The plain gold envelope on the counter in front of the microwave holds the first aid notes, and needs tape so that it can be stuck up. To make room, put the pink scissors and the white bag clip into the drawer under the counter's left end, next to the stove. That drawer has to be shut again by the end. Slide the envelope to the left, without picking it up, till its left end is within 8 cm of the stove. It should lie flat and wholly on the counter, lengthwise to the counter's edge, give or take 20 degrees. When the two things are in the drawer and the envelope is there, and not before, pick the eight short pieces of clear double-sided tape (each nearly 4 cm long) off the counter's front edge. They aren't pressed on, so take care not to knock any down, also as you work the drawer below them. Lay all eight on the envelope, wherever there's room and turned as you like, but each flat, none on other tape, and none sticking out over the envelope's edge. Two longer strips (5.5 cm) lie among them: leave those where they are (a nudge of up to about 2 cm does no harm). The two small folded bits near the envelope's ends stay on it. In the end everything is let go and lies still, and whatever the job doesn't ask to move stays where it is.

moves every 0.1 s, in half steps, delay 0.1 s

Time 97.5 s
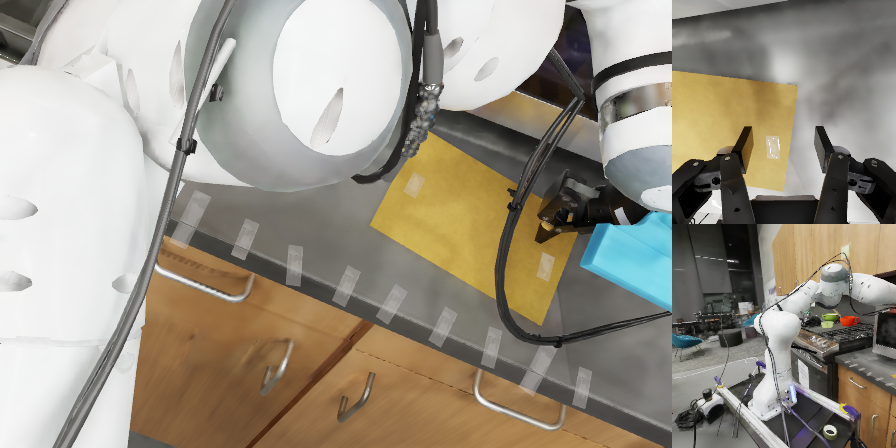C560 R624713355494599512594510467060e517609320

R484508499
R490500497
R493498498
R493498498
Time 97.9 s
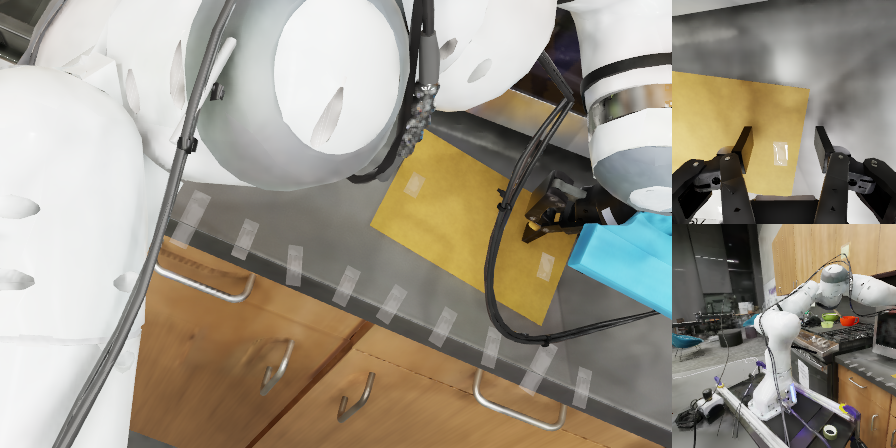C560 R622715356493599511594511468060e517610320

R493498498
R493498498
R495498496
R496498498
hold
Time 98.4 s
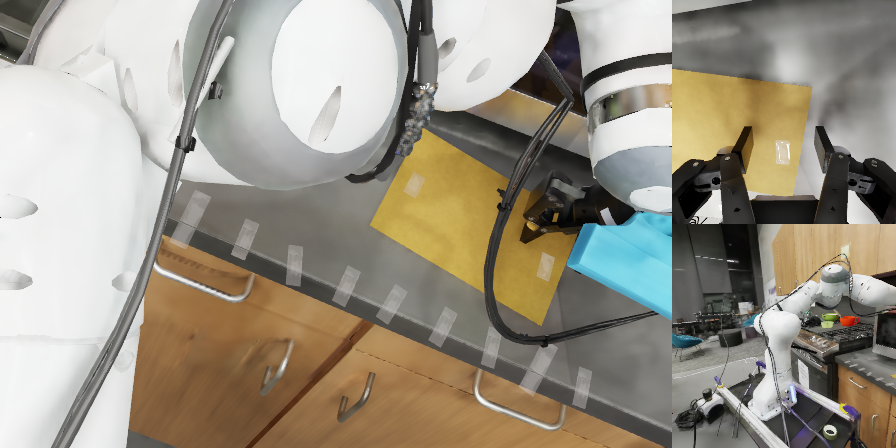C560 R621715355492599511594511468060e517610320

hold
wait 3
R501500502
R502504503503504500500
R501510504
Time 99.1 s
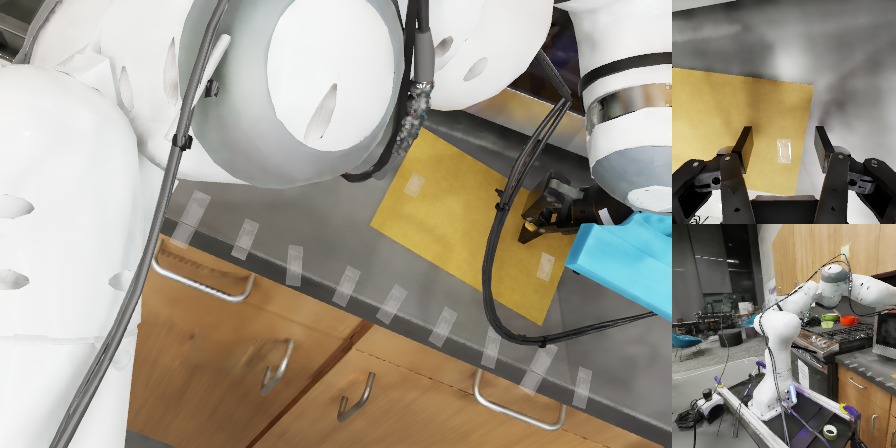C560 R621715355492599511594511467060e517610320

R501516504
R501518504
R501518504
R492518506
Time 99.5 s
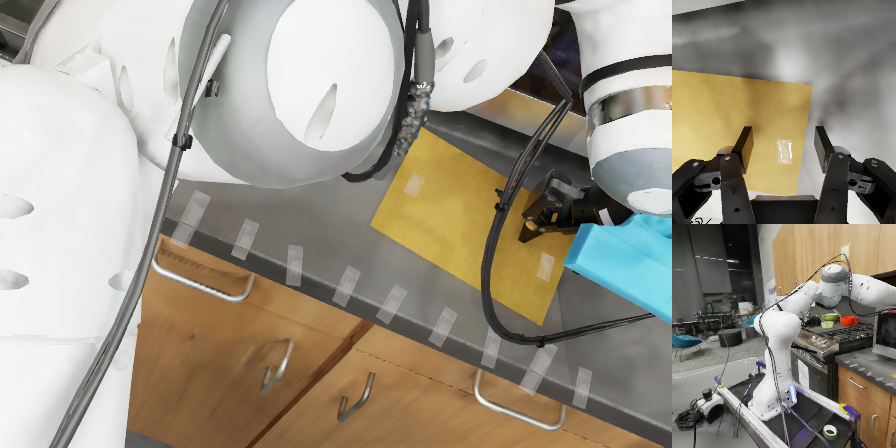C560 R621715355492599512593512466060e516610320

R484516509
R474516512
R465516517
R455516520
R449520522
R446524521
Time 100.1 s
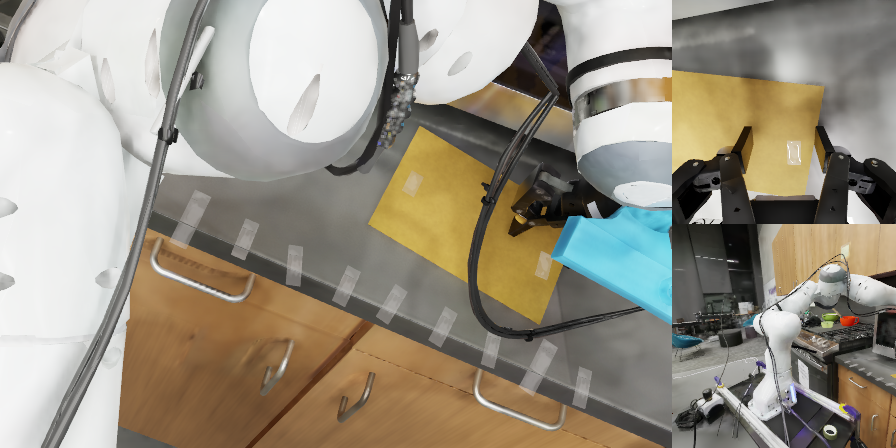C560 R618715357492599512593512466060e514609320

R445522520
R442520519
R441522518
R441526518
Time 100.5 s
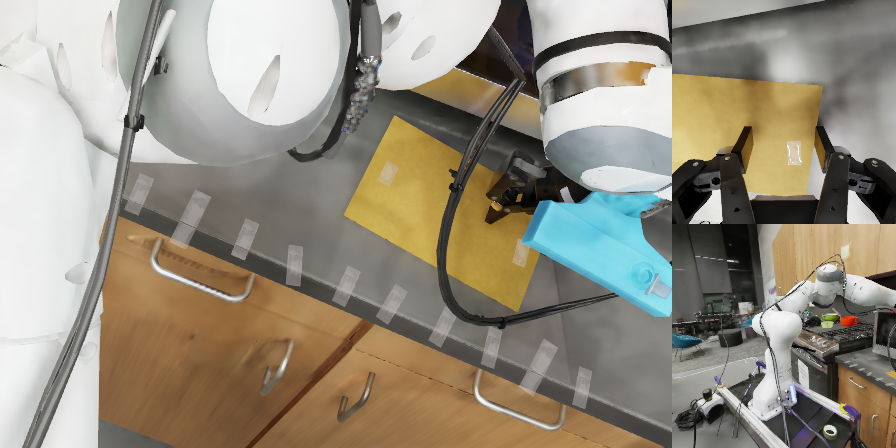C560 R612715360493599512593511466060e509608320

R441530518
R439532519
R437532520
R435532520
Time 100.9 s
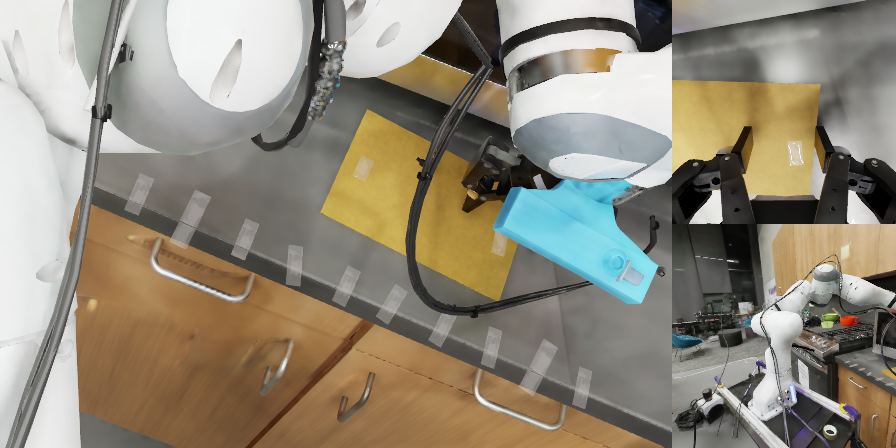C560 R606715362493599512593510466060e504606320

R433528518
R424532523e460496497
R414532525
R420532523
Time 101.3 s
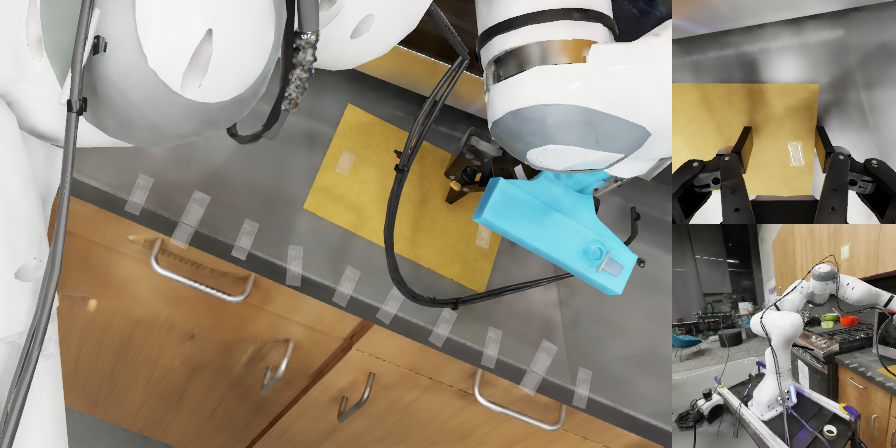C560 R600715364494599513593510465060e500606320

R431534518
R443530511
R453528508e485498497
R453524508
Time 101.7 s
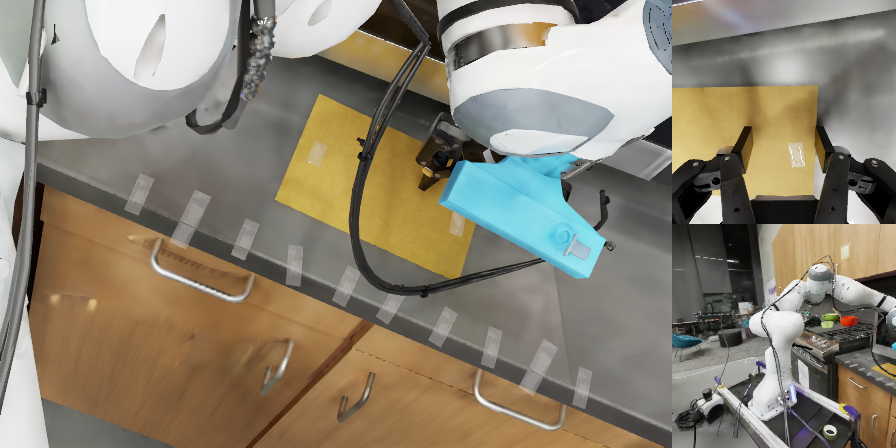C560 R595715366494599513593510465060e495605319

R453520508
R452518509e484492495
R448518512
R453522511
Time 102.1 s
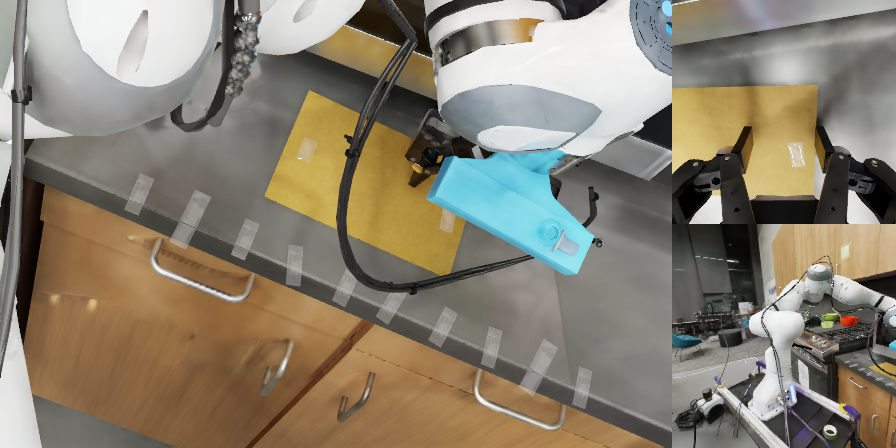C560 R592715367494599513593510465060e493604318

R463522508
R472520506
R476520505
R476520505
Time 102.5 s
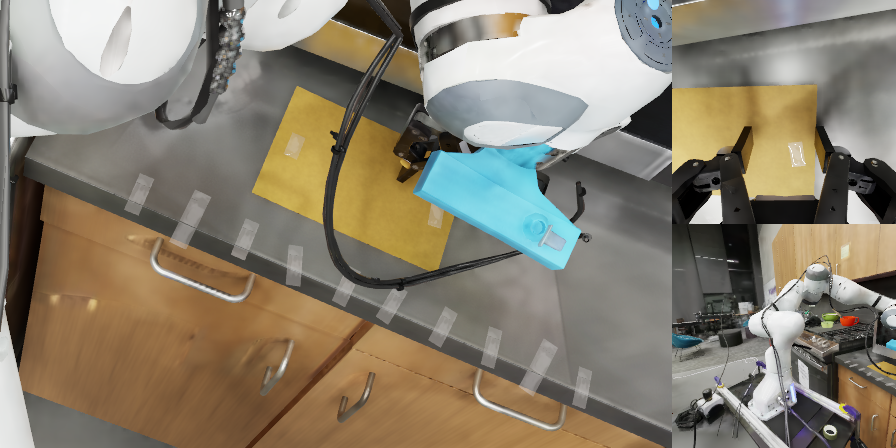C560 R590715367494599512593510465060e492603318

R500500500500500500500
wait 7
R500502500
R500506500
R494506492494498502500
R489508483491498504500
R482510476485496507500
R473512471479494509500
R462512476480494507500
R452516484485496504500
R445518494490498503500
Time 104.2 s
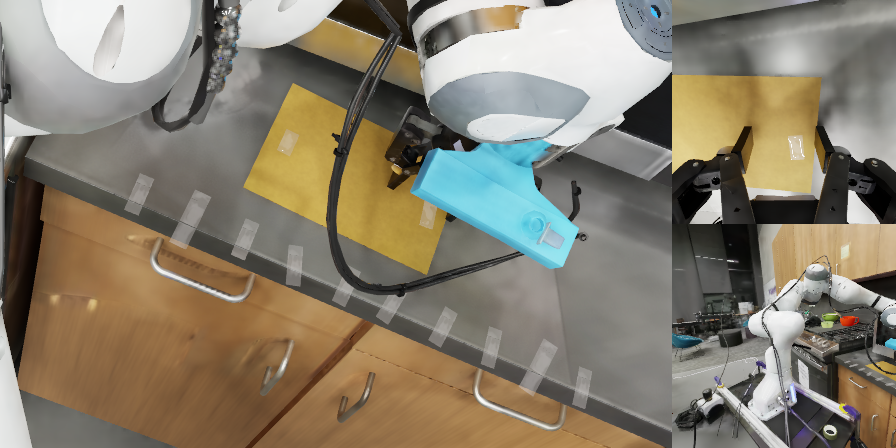C560 R587715365491599507594511466060e490603318

R439514499491498502500
R435514504492498503500
R435512507494498502500
R432506509e459492486
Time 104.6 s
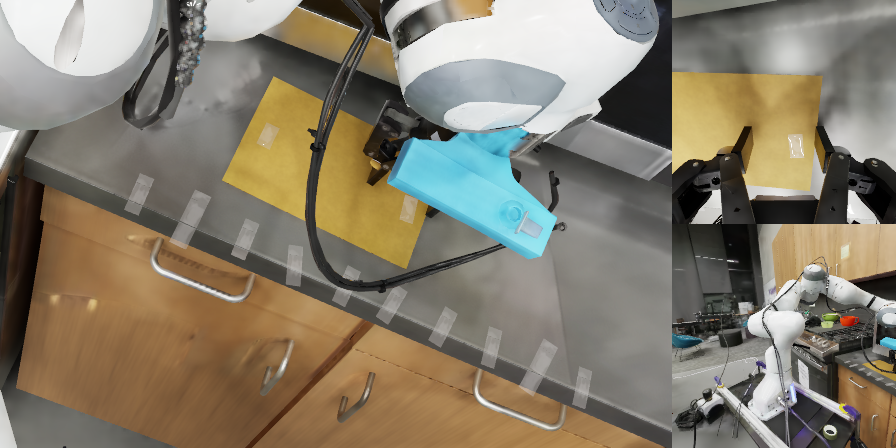C560 R583715365491599505594510466060e487603317

R420504513
R421508515
R428506514
R437504513
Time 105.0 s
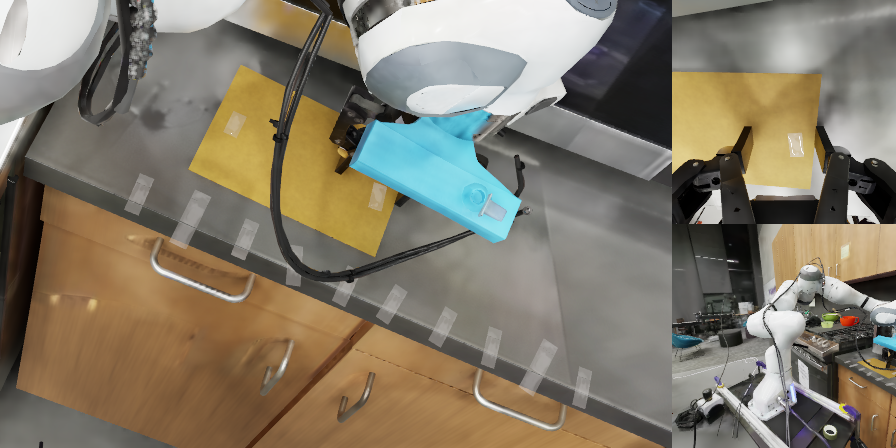C560 R574715367491600504594510467060e482602315

R440502513
R438496517e471484479
R426498521
R441496518
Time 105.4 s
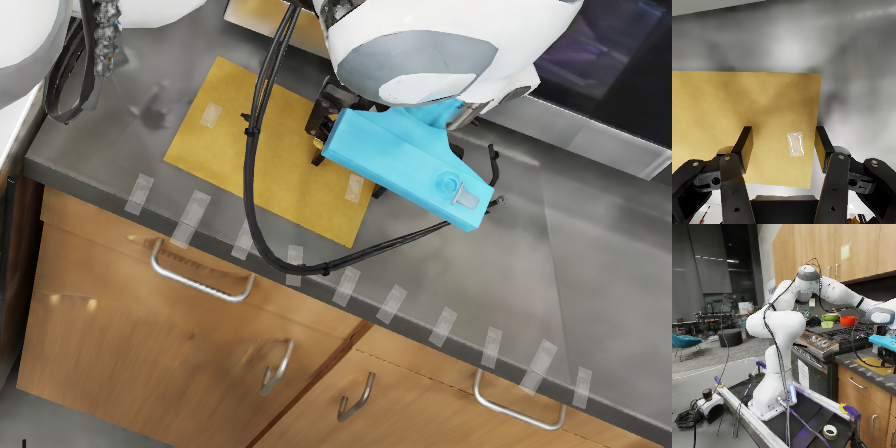C560 R566715369490599503594510466060e477602313

R452496514
R464498512
R468498511
R474498512
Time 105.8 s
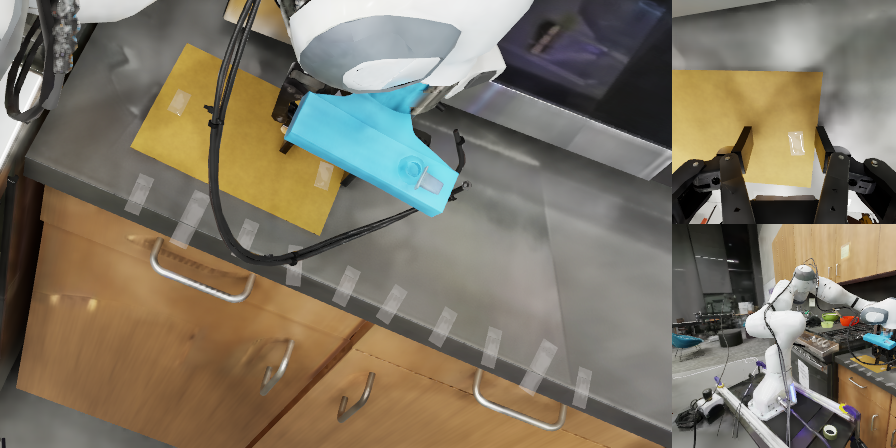C560 R561715370490599503594510467060e474601311

R474498512
R474500512
R472498513
R471500515
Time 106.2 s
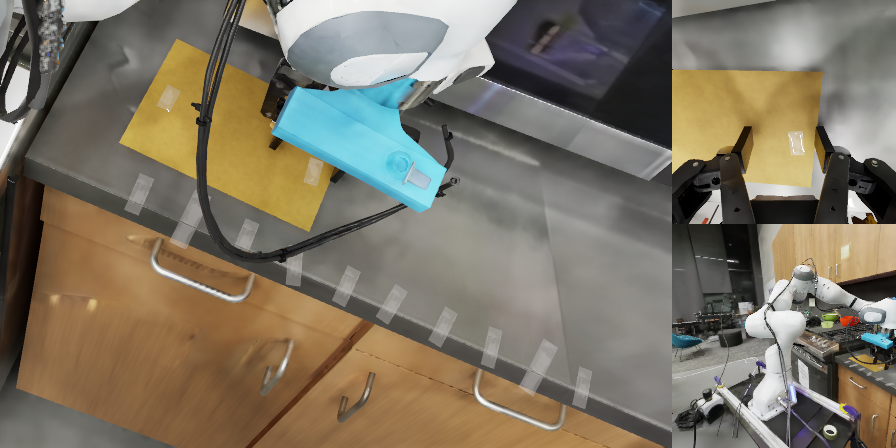C560 R558715371490599502594510466060e472601311

R471500515
R477500513
R483500511
R487500510
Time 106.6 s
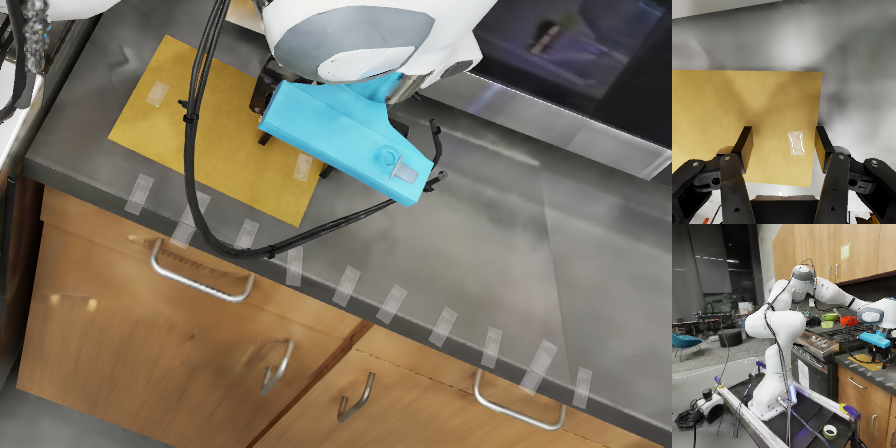C560 R556715371490599502594510466060e471600310

R489500508
R500500500
R500500500
hold
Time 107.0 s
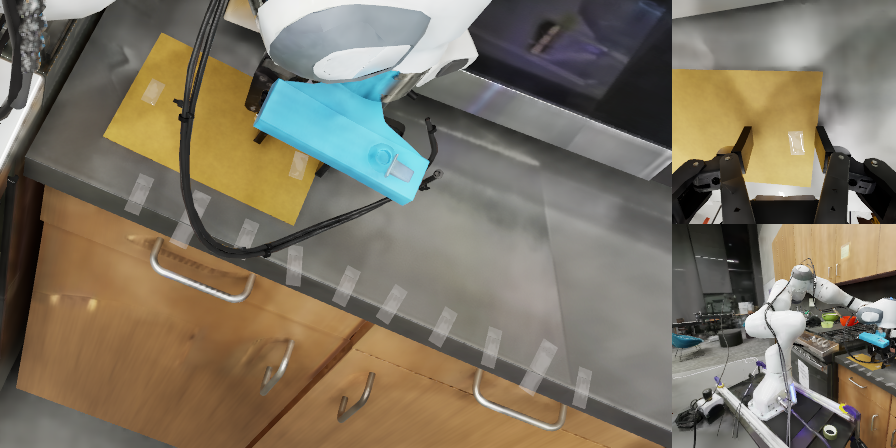C560 R555715371490599502594510467060e471600310

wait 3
R504500502
R504500502
R504500502
R504500502
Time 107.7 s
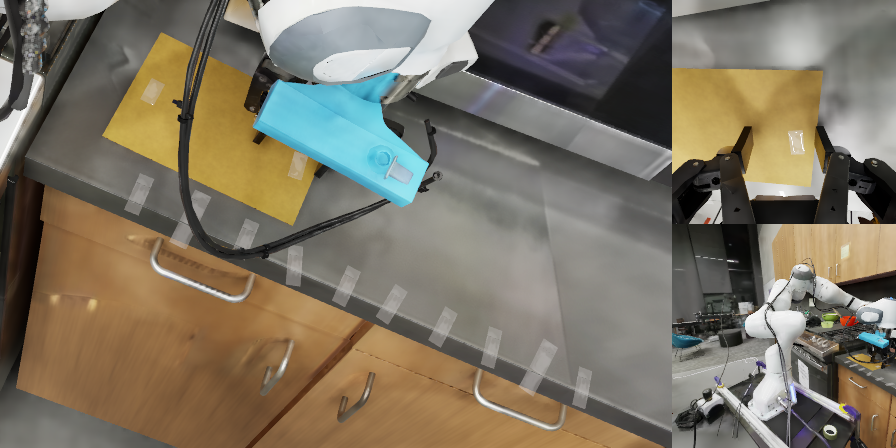C560 R555715371490599503594511466060e471599309

R504500502
R504500502
R504500502
R504500502
R509480496
R512462489
R493446470499500498470
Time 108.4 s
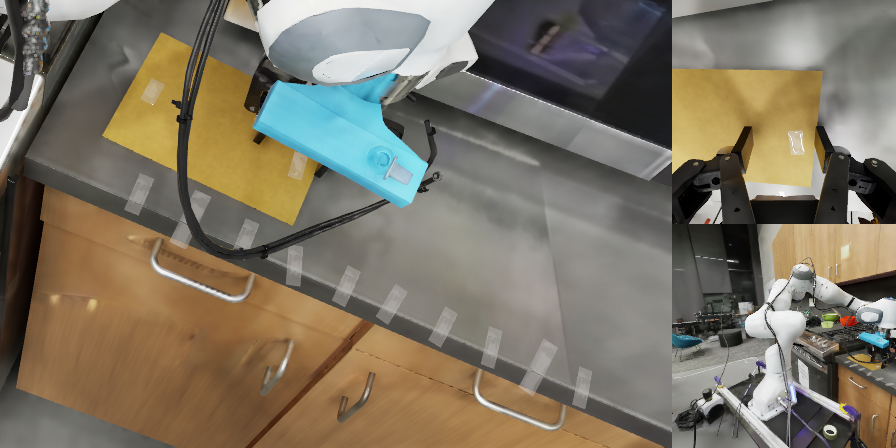C560 R555715371490599503594511466060e471599309

R471432452499500498470
R437442447499498498473
R410458448498496497484
R406474453495496494493
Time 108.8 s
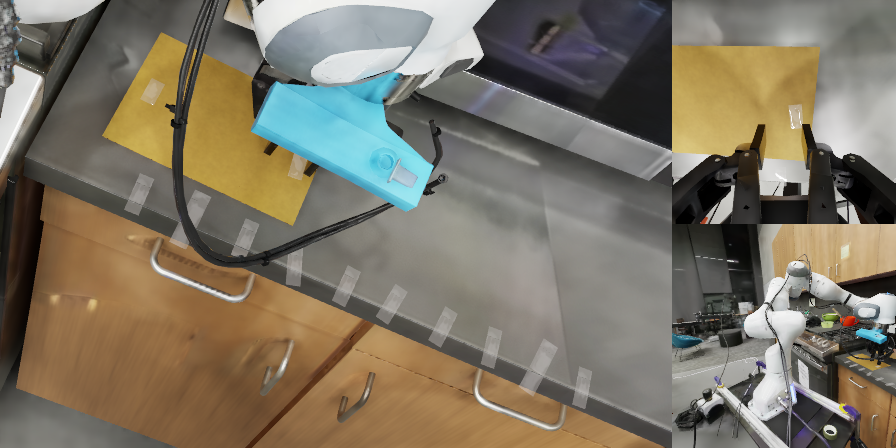C560 R552709367491600503594510468033e467595304

R409482456496496488500
R413482458498498487500
R421480462498498487500
R426484466499500488500
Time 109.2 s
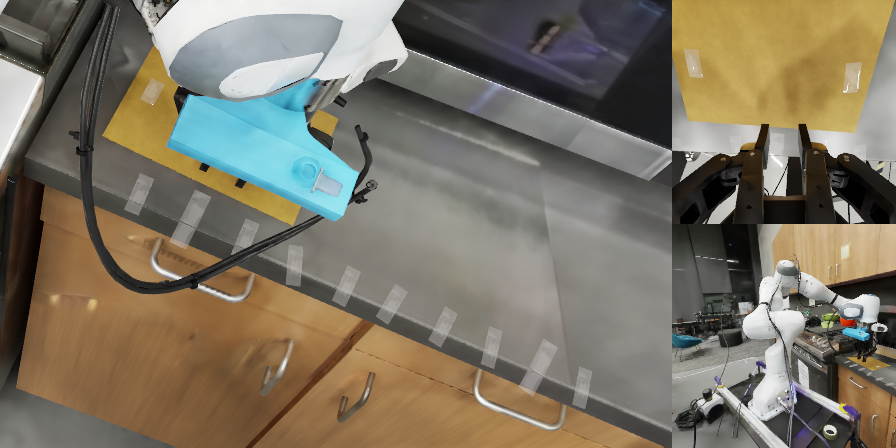C560 R535709360494600500596505472030e456592292

R437488470499500488500
R449488476500500490500
R462492483503502490500
R474492492504504492500
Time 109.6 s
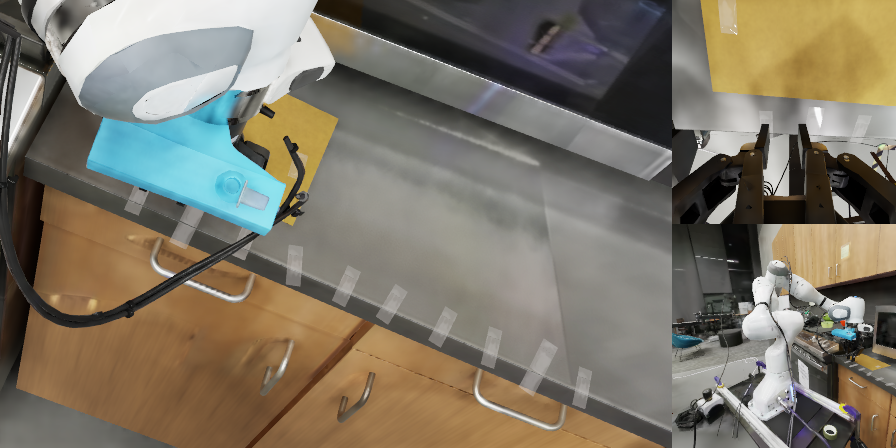C560 R525711355497600498597502474030e450591284

R482492499505506494500
R487492502506506495500
R494488509506506495500
R500492513506506495500
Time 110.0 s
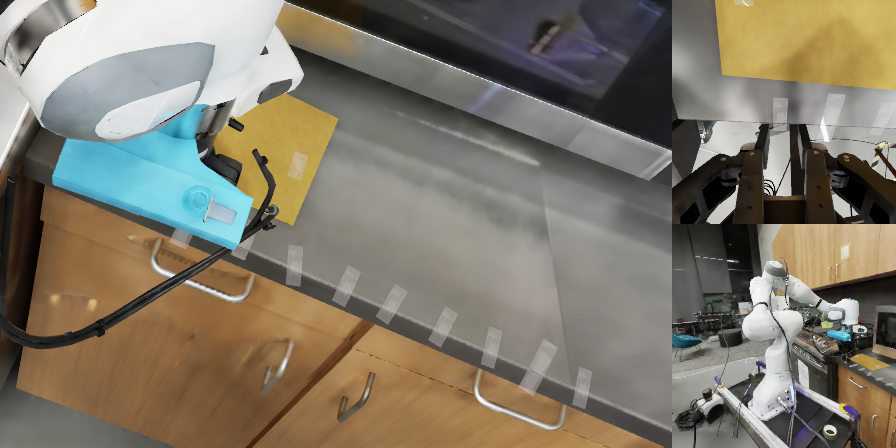C560 R521713352498600497597501475030e447591280

R504496515505506494500
R505498516504506495500
R506498518504506495500
R509498518505506496500
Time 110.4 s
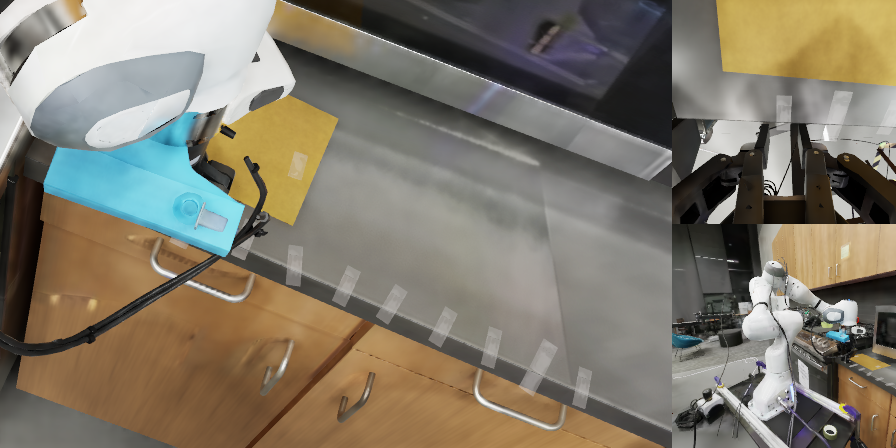C560 R520714351498600497597501475030e447591280

R513496520506506495500
R513496520506506495500
R513494520506504495500
R513494520506504495500
R513494520506504495500
R513494520506504495500
R513494520506504495500
R513494520506504495500
R513494520506504495500
R513494520506504495500
R515494526506506495500
R519488531508506494500
R521482537508508494500
R521476537508506494500
R521474537508506494500
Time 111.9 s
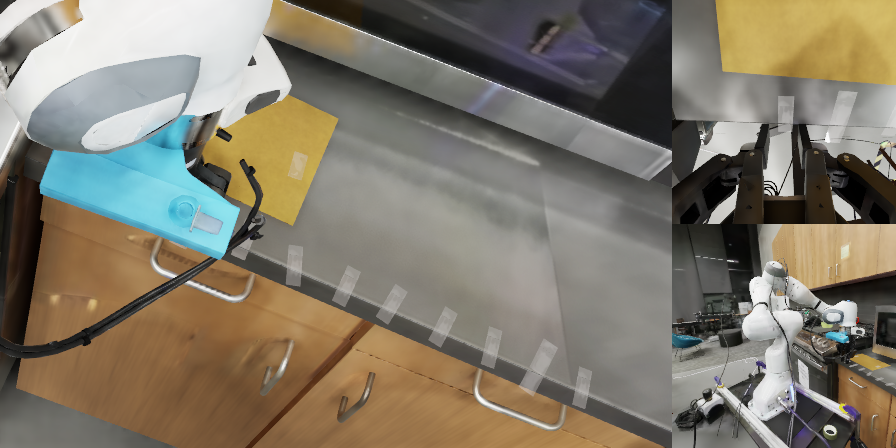C560 R520715351498600497597501474030e447592280

R521472537508506494500
R518478534508506494500
R513482530506506495470
R512486529506504495470
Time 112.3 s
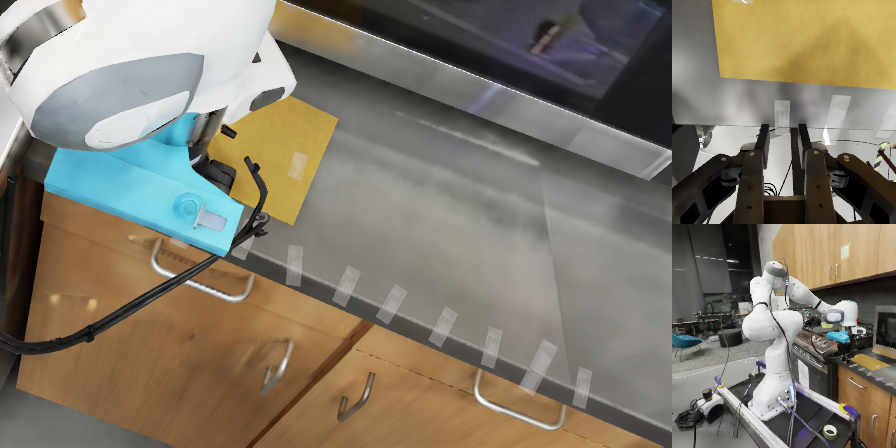C560 R521715352499600498596501473026e447592281

R512490529506504495473
R511490527506504495484
R511490527506504495486
R511490527505504494486
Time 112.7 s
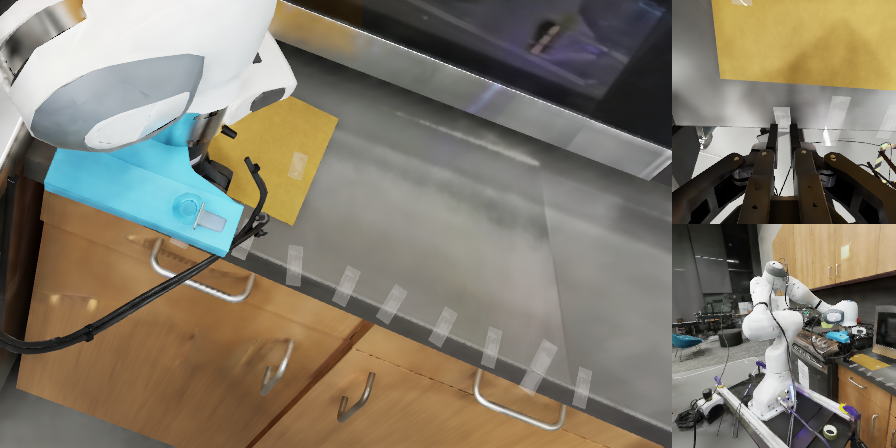C560 R521715352498600498596501473013e447592281

R511488527505504494486
R511488527505504494490
R500500500500500500490
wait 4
Re500500500
Re500500500
hold
R507478522
R512456546
R521448574504504499490
R528442599507508500490
R529444604510510500490
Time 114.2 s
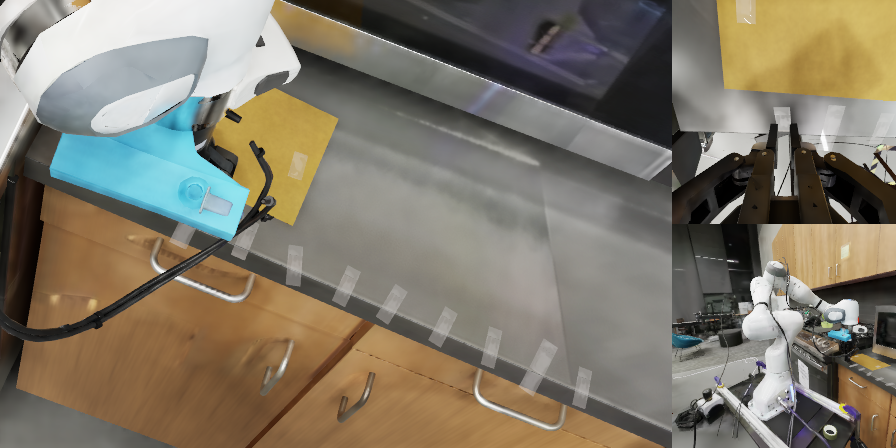C560 R522712356500600499597500474013e448592282

R528460607509512498490
R525474602509514498490
R521486594508512497490
R517488572505510496490
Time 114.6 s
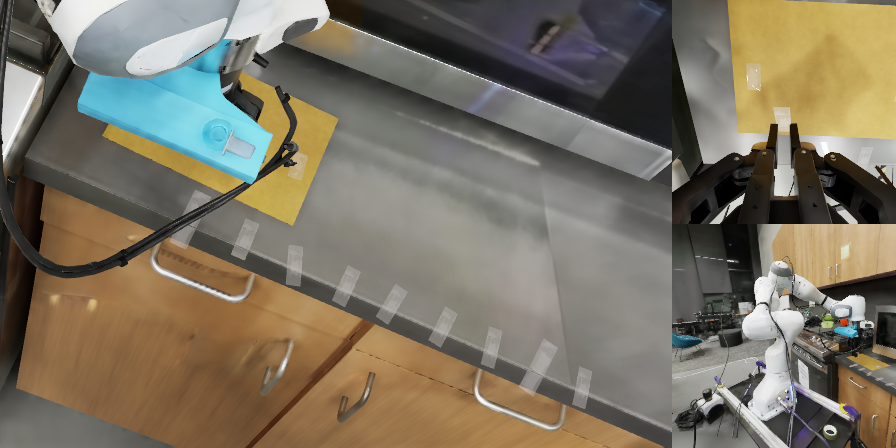C560 R526708369500600505595502470013e452592288

R516496563504508495490
R515500556502506496490
R514504555502506496490
R516504551501504494490
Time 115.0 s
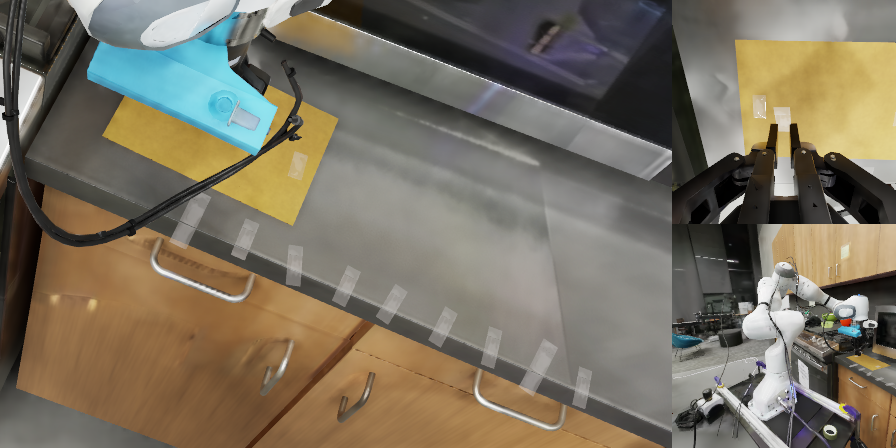C560 R527709376499600506595503468013e454594292

R514502542501504494490
R513504533499504496490
R509508526500504497490
R509510521
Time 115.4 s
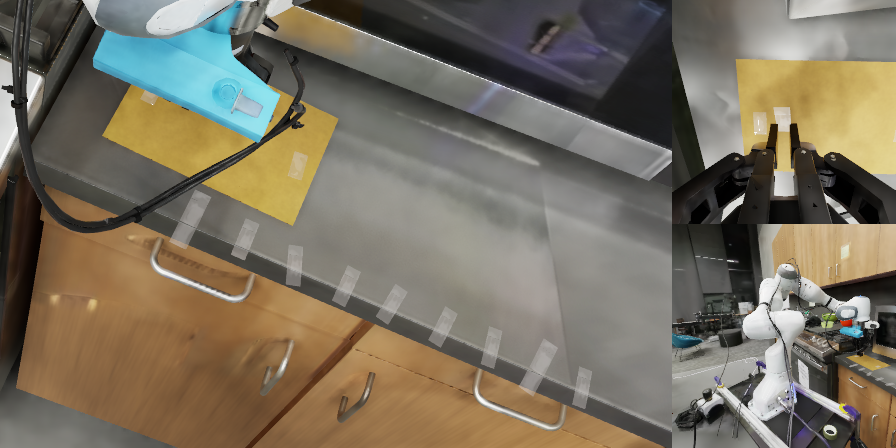C560 R528711379500600507595502468013e455596295

R509508518
R509508518
R509504518
R510504520
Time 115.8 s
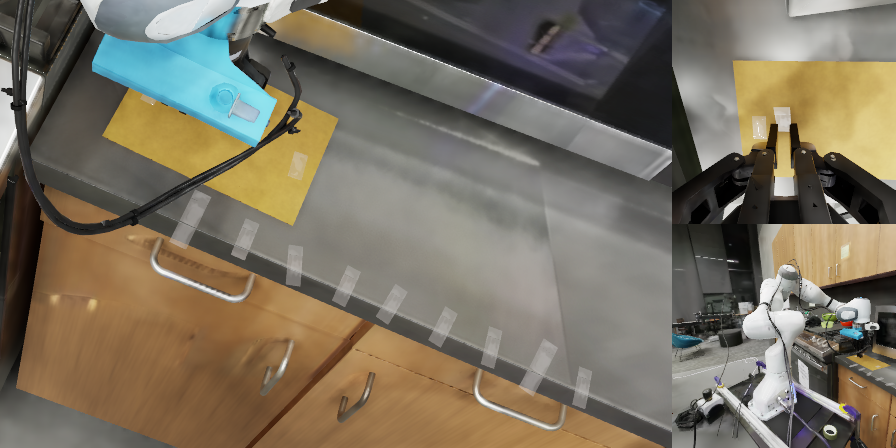C560 R528713379499600506594503467013e455597296

R510500520501502494490
R510498520501502494490
R510498520501502494490
R512498519
R511498517
R509498516
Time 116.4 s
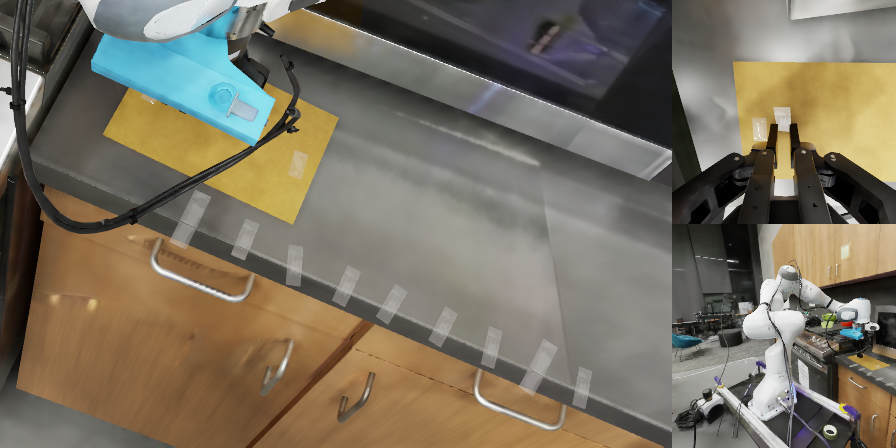C560 R528713380500600507594503467013e455598297

R507498510
R504498505
hold
R499498496
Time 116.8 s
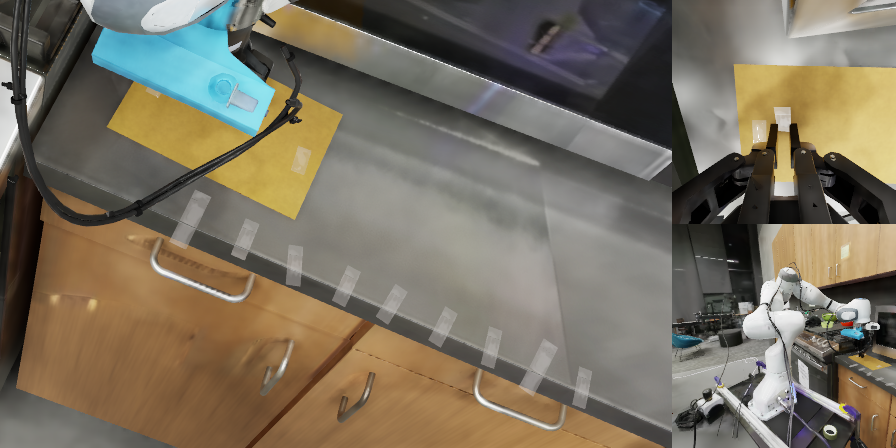C560 R529713382502600507594500467013e453600298

R498498494
R498498494
R498498494
R499498496
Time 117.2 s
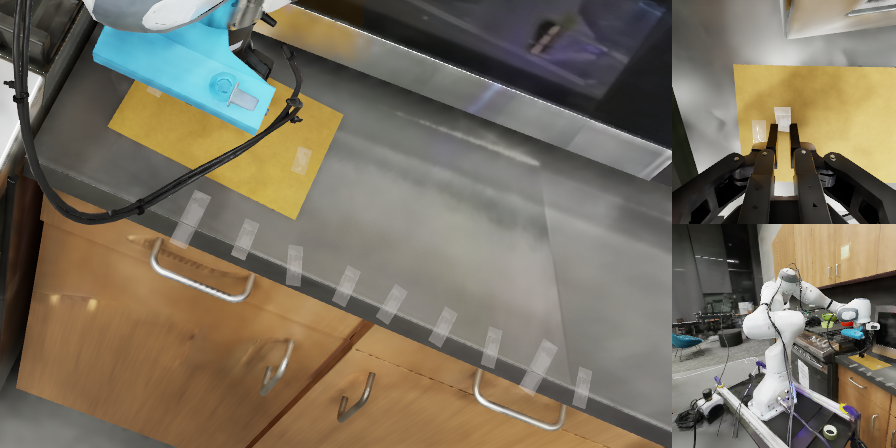C560 R529713382502600507594500466013e453601298

R498498497
R498498497
R498498497500500500517
R498498497500500500517
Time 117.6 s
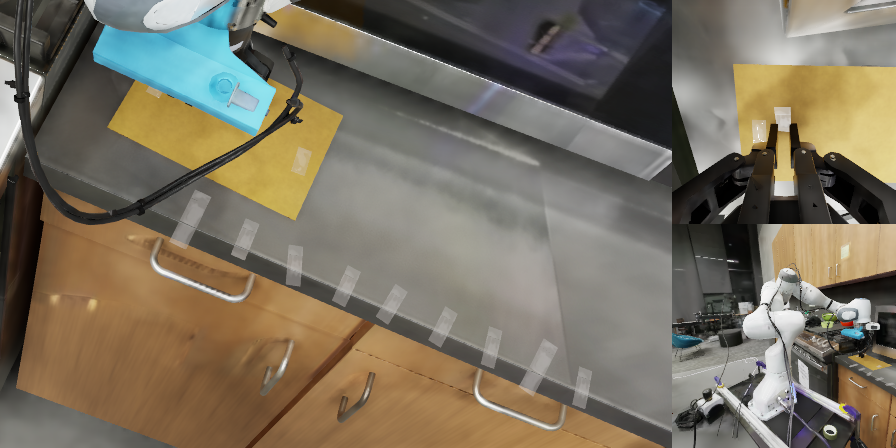C560 R529713382502600506594501466013e453601298

R498498497500500500517
R499498498500500500508
hold
hold
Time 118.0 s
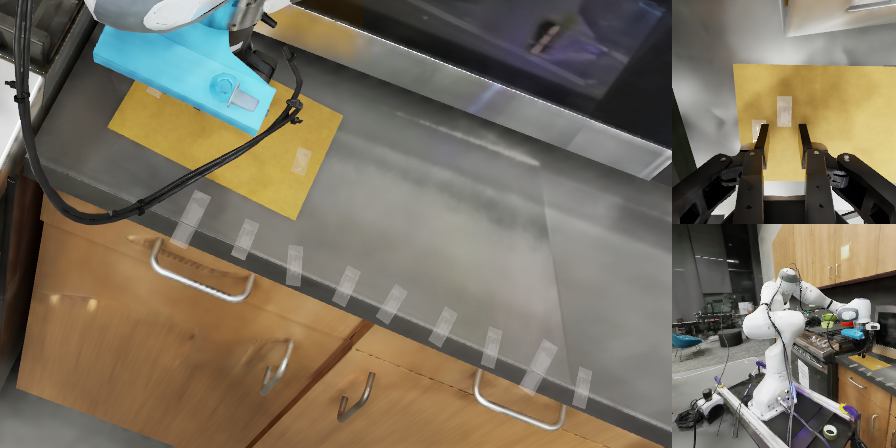C560 R529713382502600506594501466030e453601298

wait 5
R507476480
R514452462
R524454436497498502500
R525464421496496505500
R525482413496494508500
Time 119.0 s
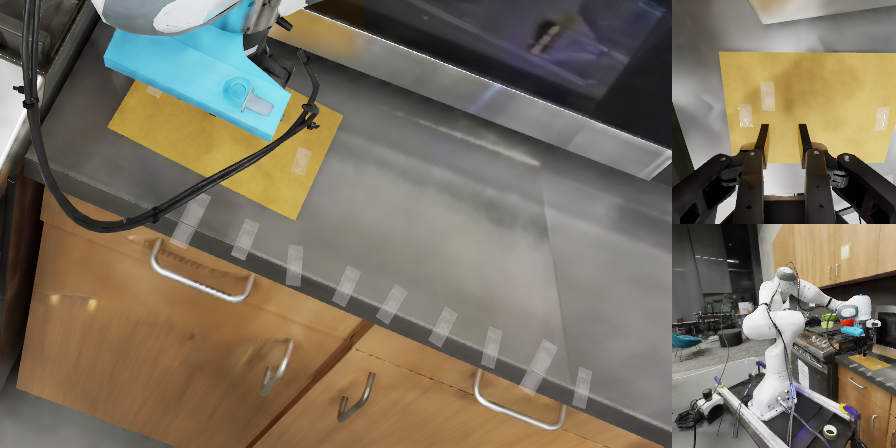C560 R533707375504600505593498464030e452598294

R528492408496490508500
R529496410495488506500
R529496413495488506500
R528502418496490505500
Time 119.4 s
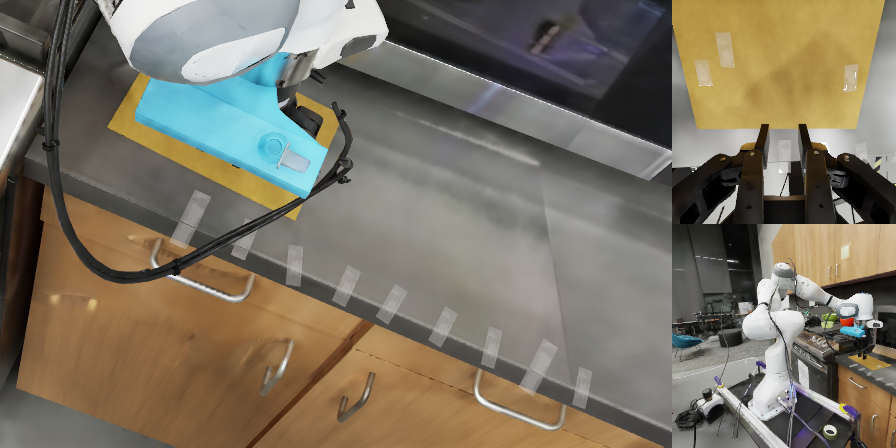C560 R538707363502600502594499466030e453594291

R526504425498490507500
R523506437499490506500
R520510450501490504500
R516512465501492502500
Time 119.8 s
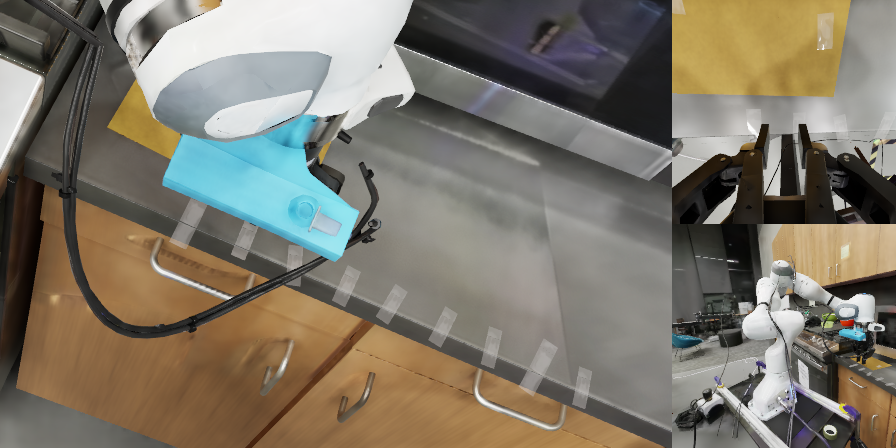C560 R543708351500600499594500467030e454592290

R515512476503492500500
R516510488504494499500
R514506499506494498500
R513510508507494500500
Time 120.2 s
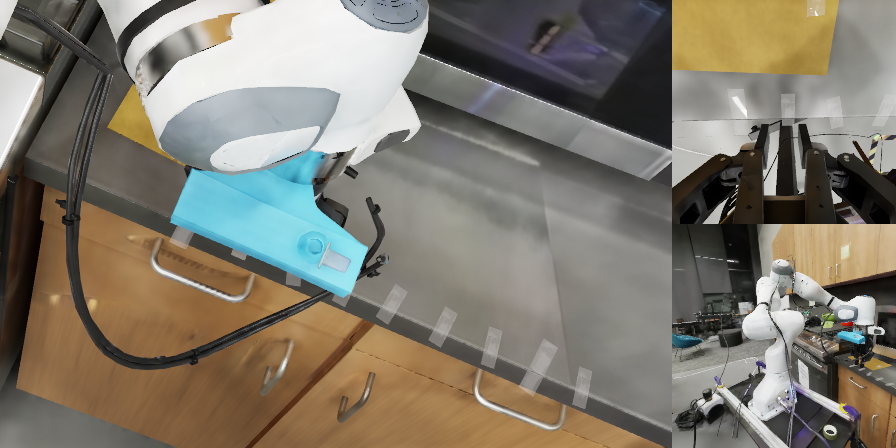C560 R544710345498600497595500468030e455591290

R511514514509494498500
R511516517509494498500e511500512
R511516517509494498500
R513516518506496498500
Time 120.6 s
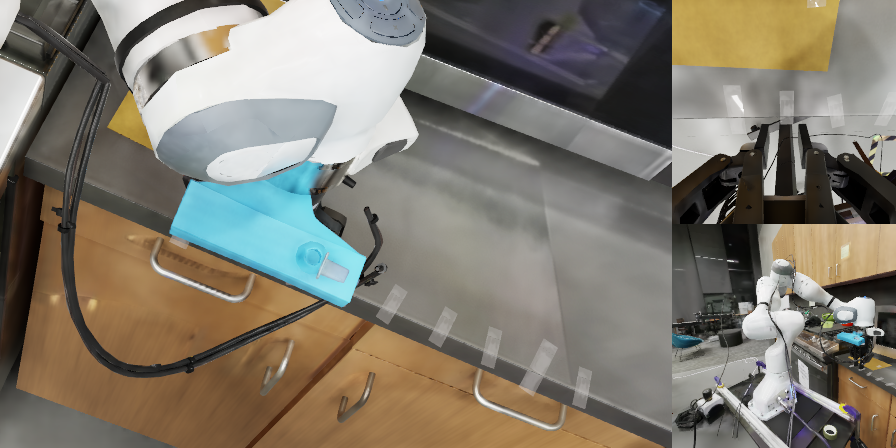C560 R543712344498600497595501468030e455591290

R516514518508496497500
R516512518508496497500
R517508519508496497500
R516506518508496497500
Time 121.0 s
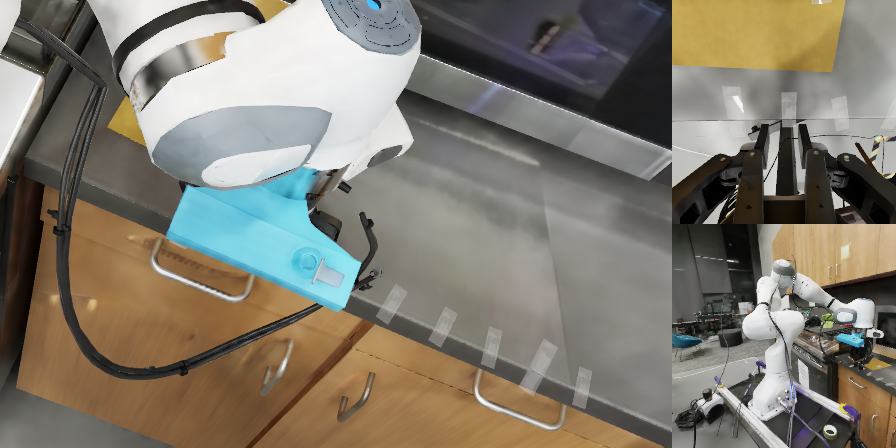C560 R543713344498600497595501468030e455591290

R517504519508496497500
R517504519508494497500
R516504518506494498500
R514502515506496498500
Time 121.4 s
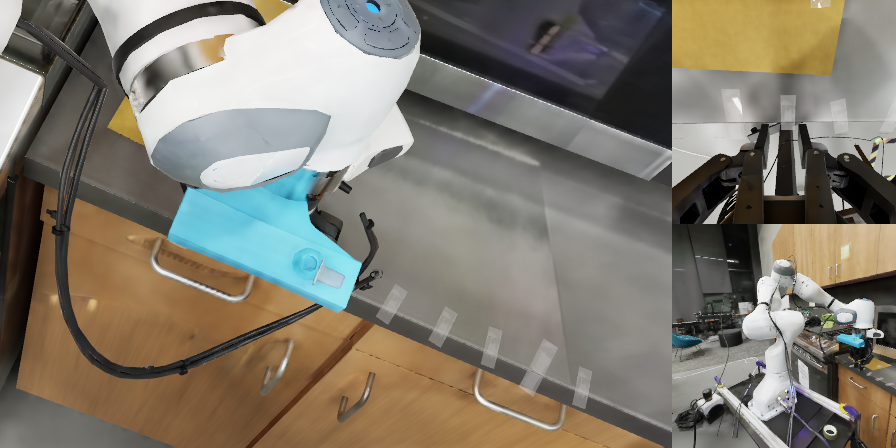C560 R544714344498600498595501469030e455591291

R508500514
R504498512
R499498508
R496500505
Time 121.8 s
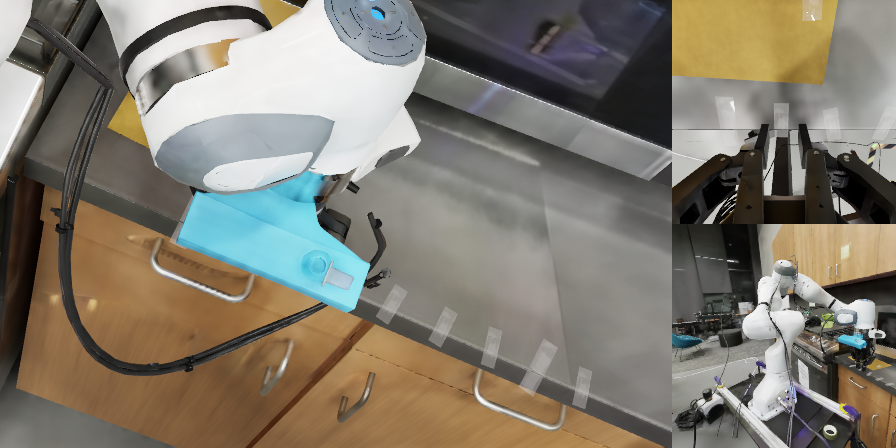C560 R545714345500600500595501470030e456591292

hold
hold
hold
hold
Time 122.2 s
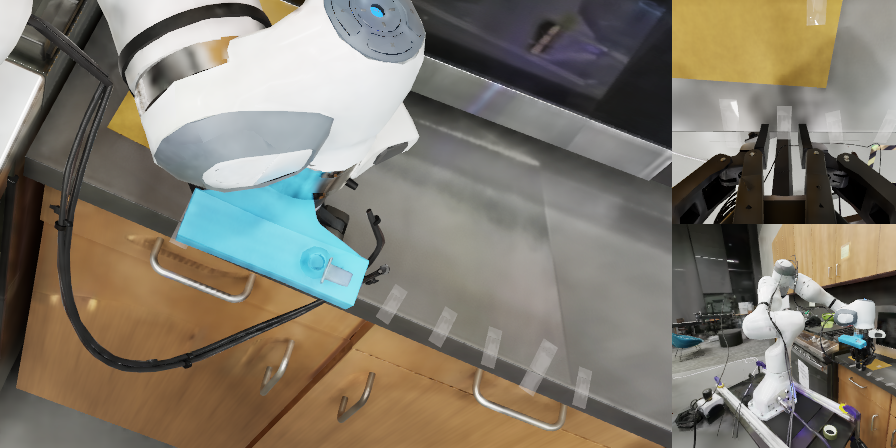C560 R545714346499600501596501471030e456591292

hold
R502502499
R502508499
R502512499
R500516500
R500514500
R500516500e500510510
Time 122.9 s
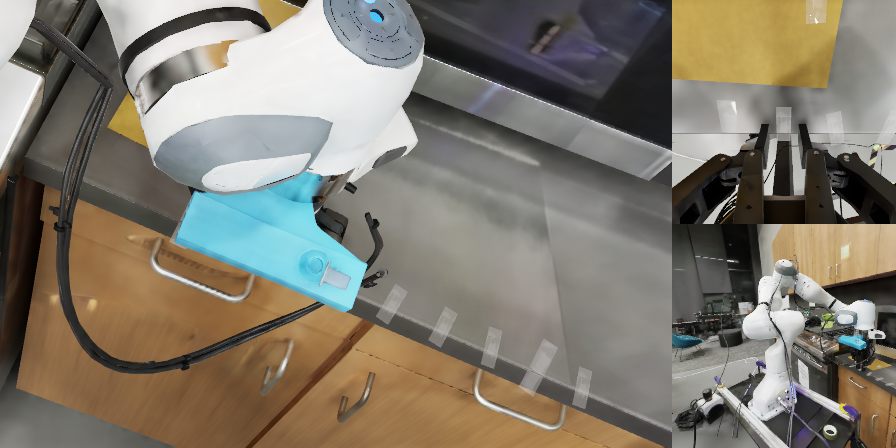C560 R545715346499600501595501470030e457591292

R500516500497500500470
R499512498497500500470e499508508
R499516498497500500473
R498516494497500500483
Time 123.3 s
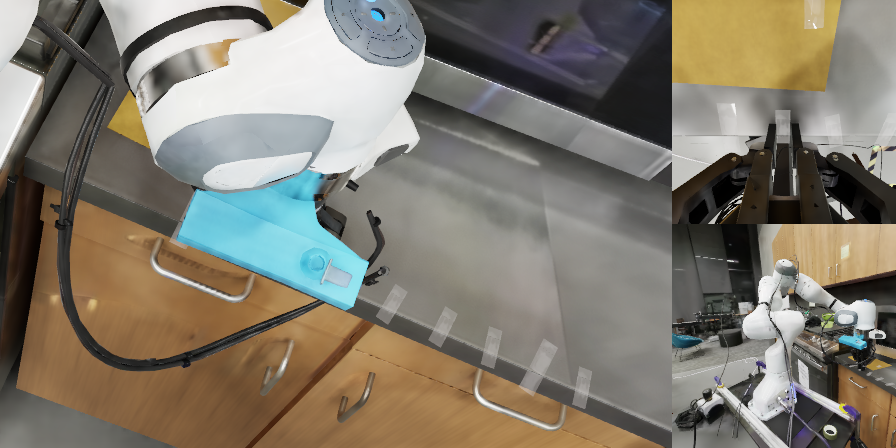C560 R545715347499600501595501470015e457591293

R497516492497500500487
R497516492497500500487
R497514492497500500487
R497510492
R500500500500500500490
hold
R500498500
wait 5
R499476518
R499454538
R493446563502502499490
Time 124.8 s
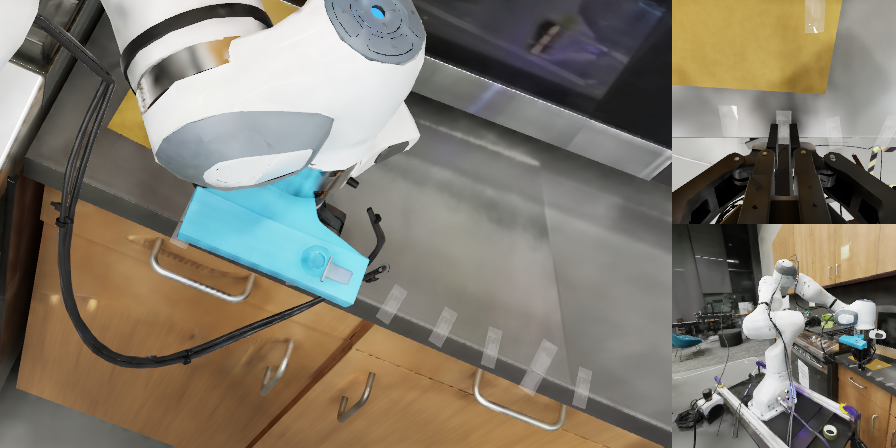C560 R546714348500600502596501470013e457591293

R485448577504504499490
R480460570503506498490
R473476571503506498490
R471486575503508498490
